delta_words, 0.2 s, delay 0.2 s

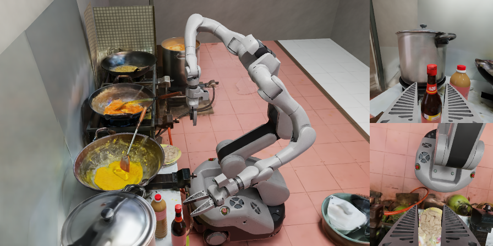R 52 1138 1688, 1 100 0, 25 0 -97, 59. L 21 1138 987, -88 18 -43, -44 0 90, 64. Camera 1382, 0 56 83, 100 0 0

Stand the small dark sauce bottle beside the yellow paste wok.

R right 0 tipaway 0 open 1 L left 13 down 1 near 6 tipleft 1 open 1
